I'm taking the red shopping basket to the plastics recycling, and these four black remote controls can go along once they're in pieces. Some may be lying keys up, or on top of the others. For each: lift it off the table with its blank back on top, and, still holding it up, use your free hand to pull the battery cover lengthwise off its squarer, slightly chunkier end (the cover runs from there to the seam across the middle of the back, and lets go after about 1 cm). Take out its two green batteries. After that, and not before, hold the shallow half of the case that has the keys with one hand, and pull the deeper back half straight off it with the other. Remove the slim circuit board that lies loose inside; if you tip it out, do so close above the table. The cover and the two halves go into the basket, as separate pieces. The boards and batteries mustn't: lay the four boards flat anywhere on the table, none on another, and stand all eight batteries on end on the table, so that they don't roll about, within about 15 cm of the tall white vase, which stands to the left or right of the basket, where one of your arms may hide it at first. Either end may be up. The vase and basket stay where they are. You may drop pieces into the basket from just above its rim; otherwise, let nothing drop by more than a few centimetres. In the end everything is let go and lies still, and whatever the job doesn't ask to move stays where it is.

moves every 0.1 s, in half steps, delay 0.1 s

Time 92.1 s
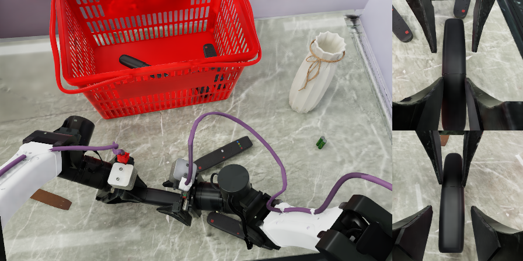C564 R482700306405524519519500598053 L475700307586548483481501402032

R496504502
R496506502
R496506500
R496506500
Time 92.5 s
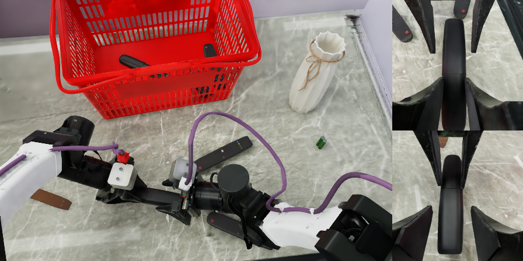C564 R482699307405523519520500598053 L475700307586548483481501402032

R498504500
hold
hold
R500500502500500500460
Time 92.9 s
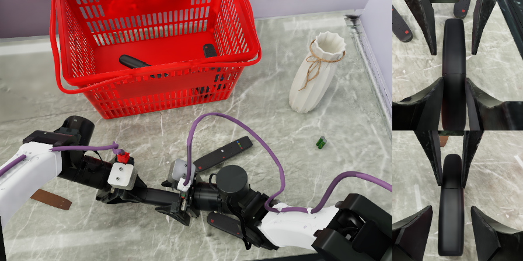C564 R481700306405523519520500598053 L475700307586548483481500402032

R500500500500500500460
R500500500500500500460
R502500500500500500467
R502500500500500500467
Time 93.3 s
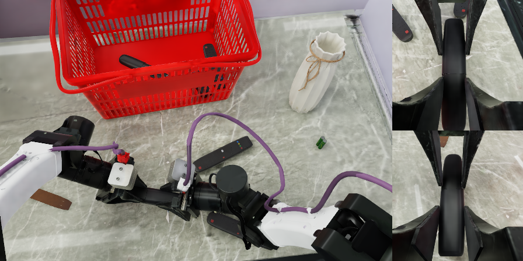C564 R481700306405523519519500598034 L475700307586548483481501402032

R502500500500500500467
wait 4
R510500499 L496502502
R518500497 L494504504500500504490
R526500496 L492506504
R535500492 L490506503500498506490
R551498489 L488508505502498508490
R565494486 L486512507501498510490
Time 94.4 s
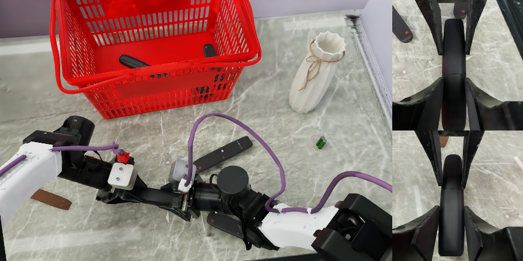C564 R482700306404522519520499598034 L476700307587547483480501402032

R577496483 L481514509501496512490
R583500483 L473520510501496516490
R587508483496500494490 L463528514503494522490
R591514483494500492490 L455534517504492528490
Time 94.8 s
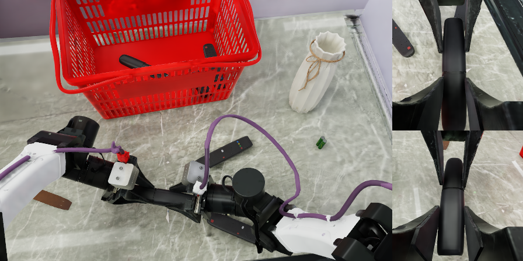C564 R489697305404520520520499598034 L478698307589543482479501402032

R555504483498498494490 L476518507501496514490
R527506478498494494490 L492506500500500506490
R515514477496492494490
R513520479494494494490 L502498498
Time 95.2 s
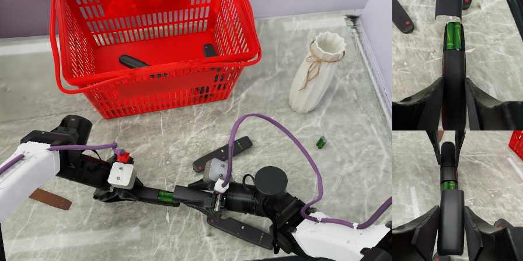C564 R497695306405520523523498597034 L473702309584552485482501402032

R513518479494494494490 L504496500
R511518479494494494490 L504496502
R511514483496496496490 L504496502
R507506488 L504496502
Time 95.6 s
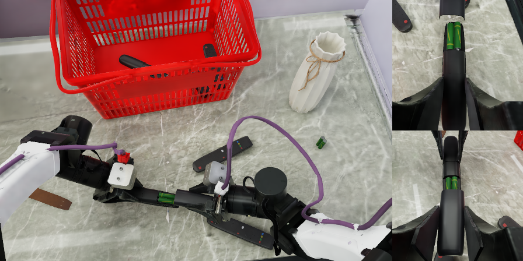C564 R498697304405523520521499598034 L473702308584553485482500402032

R504502494 L504496502
L504496502
L504496502
L504496502
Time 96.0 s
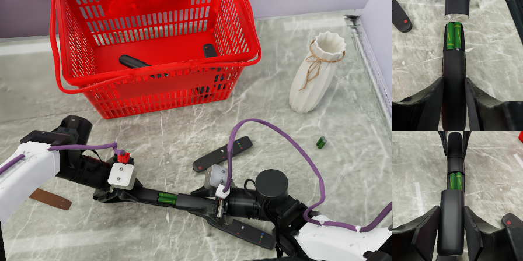C564 R498698302405524519519500598034 L473702308584553485482500402032

L504494502
L502494502
L502496500
L502496502
R500496504 L504496502
R500498504 L502496502
R500498504 L502496502
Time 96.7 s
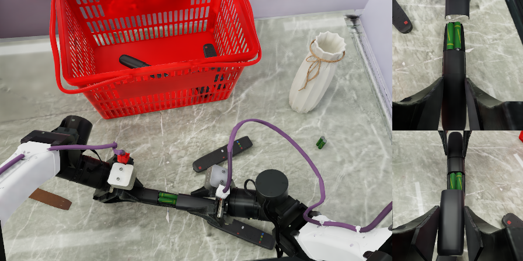C564 R498698302405524519519500598034 L473702308584552485482500402032

R498496502
R498498502
hold
R498498502
hold
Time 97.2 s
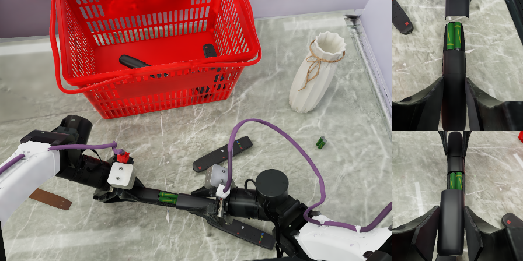C564 R498698303405524519520500598034 L473702308584552485482501402032

hold
hold
hold
hold
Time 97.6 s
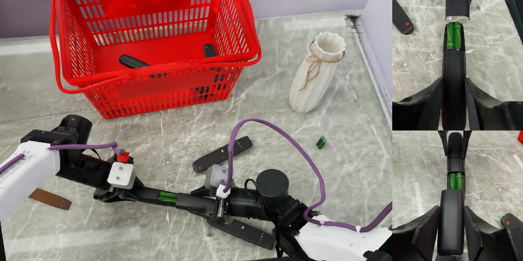C564 R498698303405523519520499598034 L473702309584552485482501402032

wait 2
R508478500
R516454501
R525422525496510498490 L500506498
R529400552494518496490 L502512498
R525400580490528491490 L502520498498500498490
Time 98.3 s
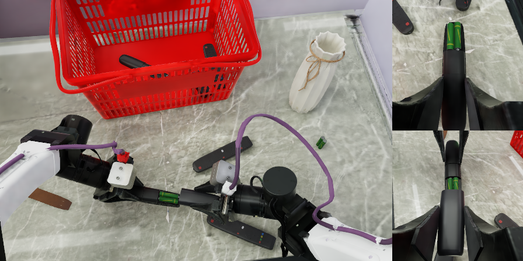C564 R500689305405521523523497597034 L473702309584552485482501402032

R527420592485534487490 L502530496
R530442596479538485490 L502536496498500496490
R534452602475542484490 L504538494500502494490
R536452608477546485490 L505540490498502494490
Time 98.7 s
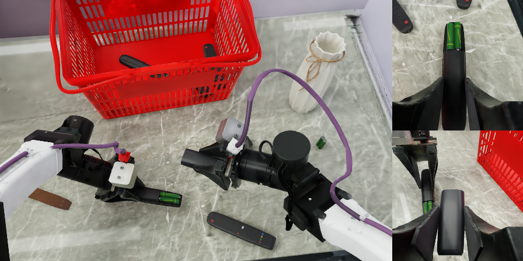C564 R503671320409520537536495593034 L474704309585551484482500402032

R533456612475548486490 L505542490500502494490
R535466616475550486490 L505542490500502494490
R537470618475550486490 L505540490502502494490
R536482604477546489490 L504538492502502494490
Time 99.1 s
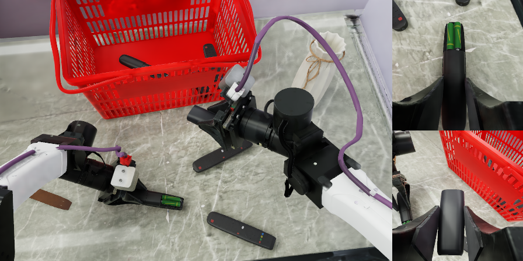C564 R506659337420525554555498583034 L474709309586549483481499402032

R533490586481540491490 L504538492502502494490
R530500568483534491490 L502534492502502494490
R526498564484532493490 L503532490500502494490
R524494568486530493490 L503526490
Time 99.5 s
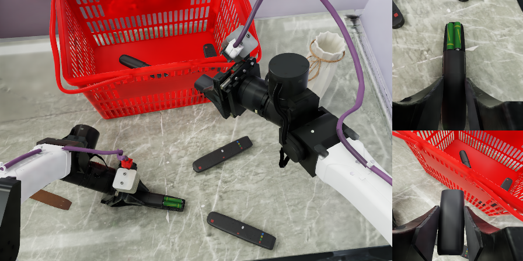C564 R510654351431530566569499572034 L475713309587547483481499402032

R526490570488532495490 L503522488
R526490572488532495490 L501516488
R526492570488532495490 L501512486
R527492592488536495490 L499512486
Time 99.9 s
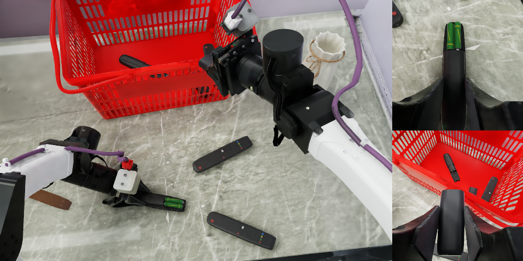C564 R512650361441532574578499563034 L475715309587546483480500402032

R527494614488542495490 L499512486
R515508627488538495490 L499512486
R503530624486532495490 L499510488
R492548602486522495490 L500506494
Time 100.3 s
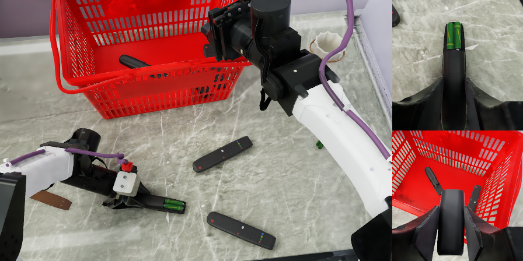C564 R512646382454533583587499549034 L475716308587545482480499402032

R485554583486514495490
R489546557488510495490
R491532544492506498490
R499518522492506500490
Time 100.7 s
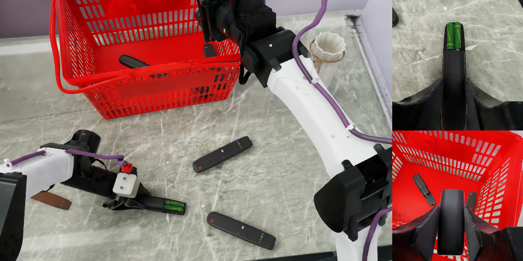C564 R509652393458536583589499545034 L475716308587545482480500402032

R503510510494504500490
R506508502494504500490
R506508502496504500490
R506508502496504500490
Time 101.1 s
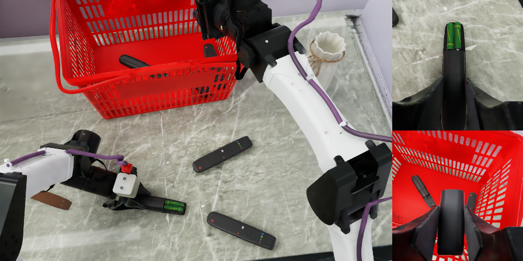C564 R508653394459537583589499545034 L475716308588545482480500402032

R506508502496504500490
R506508502
R504506502
R504506502
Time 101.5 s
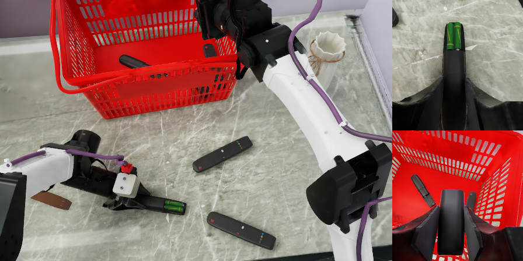C564 R508653394459538583590499544034 L475716308588545482480500402032

R502506502
hold
hold
hold
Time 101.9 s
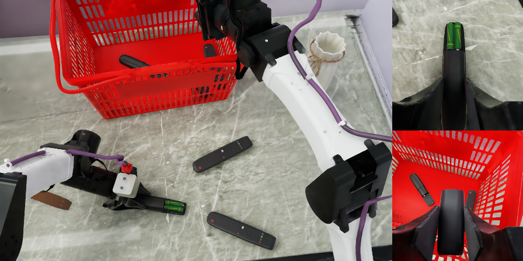C564 R509654395460539583590500543034 L475716308588545482480500402032

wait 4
R500498500500500500514 L498500498500500500524
R500498500500500500513 L498500498500500500524
R500498500500500500512 L498500498500500500523
hold
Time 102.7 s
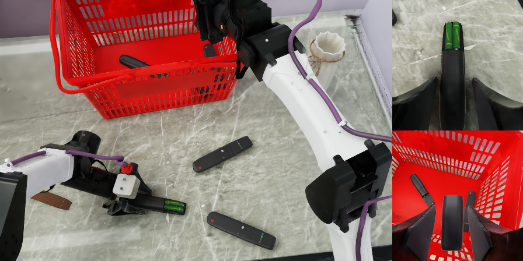C564 R509654395460538583590500543045 L475717307587545482480499402054

R500504500 L502496504
R500504500 L502496504
R500504500 L500496504
R496502474500492502500 L500470504
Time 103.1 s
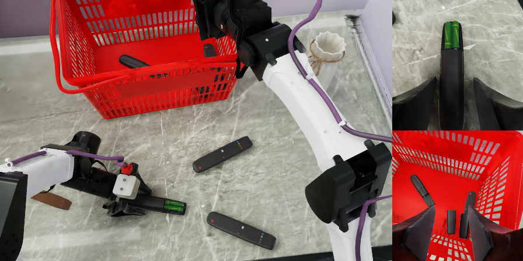C564 R509654395460538583590500543046 L475717307587545482480499402055

R491496449502486502500 L500444504
R486492429504480504500 L502412504489492509500
R483452419511474511500 L502384508477486517500
R477412420523472515500 L500408508452472533500
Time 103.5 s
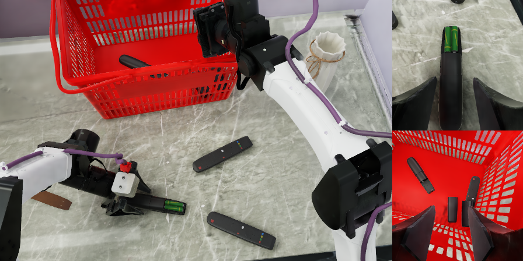C564 R510665389460547579589501545046 L475711307587545482481498402055

R471402418525470518500 L496448498425460548500
R469418418525468516500 L493492484406446561500
R463440416521466513500 L489508481398438568500
R461460412517466511500 L487514487400428570500
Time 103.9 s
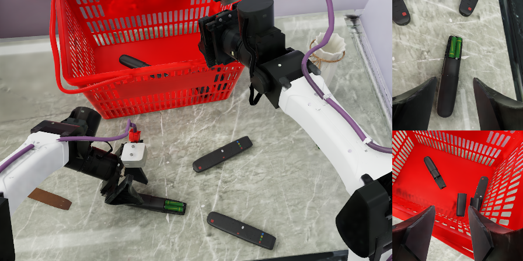C564 R509658378449540576584504554046 L476702309580557481504464407055

R461464412517466509500 L486512493406422573500
R463464410517466509500 L486510495414416573500
R465464410519466511500 L488508497420412573500
R467466410519466511500 L490506499426406572500
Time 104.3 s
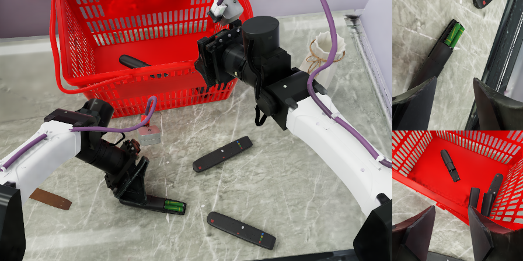C564 R507659368440538571578506562046 L475704308568570479542439433055

R467470410519466511500 L490506501432400572500
R464486392521460511500 L490506503440396571500
R462502372521454513500 L492506508446392571500
R458520355521450513500 L493506510454388569500
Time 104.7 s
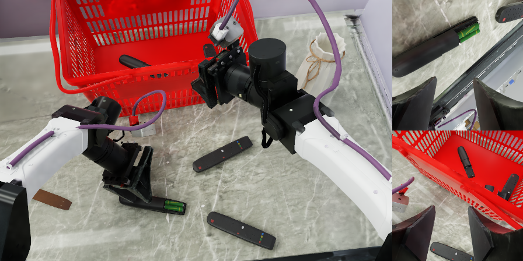C564 R505662356431535564570507571046 L474705307553582480580444481055

R456524355523448515500 L493504514460386568500
R458530363525450518500 L493502516468382566500
R460538369527452518500 L491500516476380565500
R463544374527454518500 L489498515484376561500
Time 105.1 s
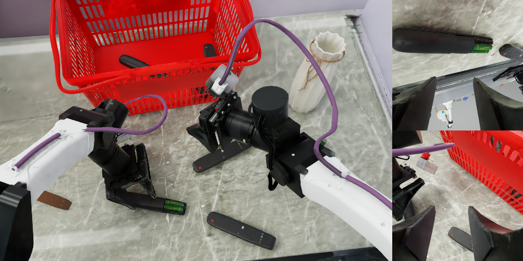C564 R501673336419531549554509584046 L474707307535592482590472534055

R463546376527454520500 L487496511492374560500
R465546380527454520500 L483498509499374556500
R465548382527456520500 L483500513505376552500
R460554397527460520500 L481512515509388545500
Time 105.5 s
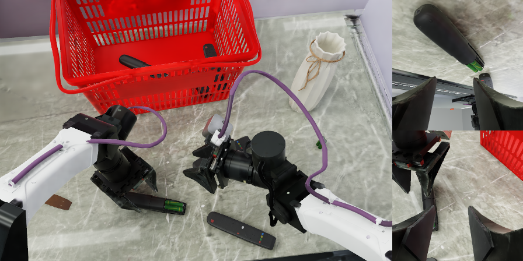C564 R498686319410526535538508592046 L474708307518598489563497577055

R457572409523464517500 L479522517512402539500
R454570439519472513500 L479534519512430529500
R452554461519480513500 L483538523513456521500
R457524481521486515500 L487524523513474513500
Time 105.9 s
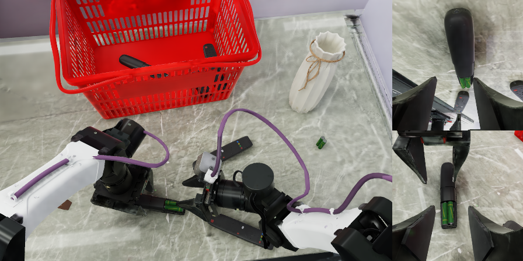C564 R492702308405523523525507597046 L473712306505600493528505596055

R463508490519490513500 L491514521513486511500
R474488494517494513500 L491508517512492509500
R480474497517496511500 L489506513509494511500
R484470495515496511500 L489504509507496510500
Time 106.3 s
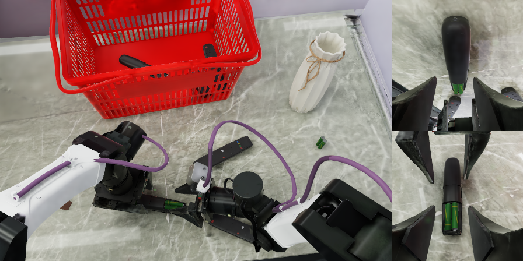C564 R488708306404520520521506598046 L473714308505600496521503598055

R488476493512496507500 L487504509507496510500
R490482491510496507500 L490502507506498508500
R490484491510496505500 L492502506504498506500
R492486492508496504500 L496500504
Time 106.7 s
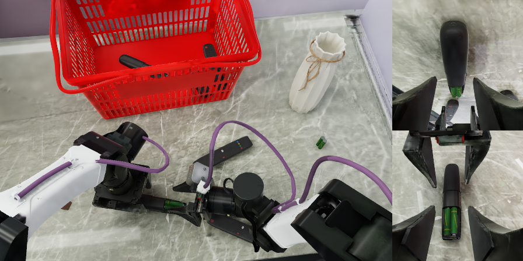C564 R487706307403517520521503598046 L472714308502600498520501598055

R496492496506498502500
hold
hold
hold
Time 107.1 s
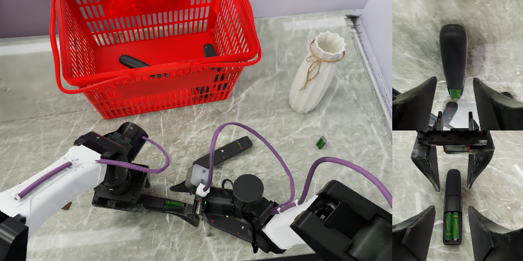C564 R486704306403514519519500598046 L471714309500600499519501598055

R502504498
R502504498
R502504498
R502504498
R502504498
R502504498
R502504496
R502504498
R502504498
R502504498
R502502498
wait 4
L500508500500500500490
L500516500500500500490
